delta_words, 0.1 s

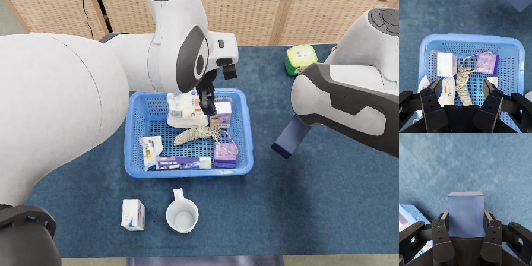R 278 645 364, -2 100 8, 78 7 -62, 46. L 29 631 394, 23 97 -1, 5 -2 -100, 61. Camera 846, 0 90 43, 100 0 0

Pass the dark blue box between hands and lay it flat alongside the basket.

R right 20 down 23 tipnear 1 ccw 15 close 40 L right 25 down 18 away 26 tipleft 7 close 3
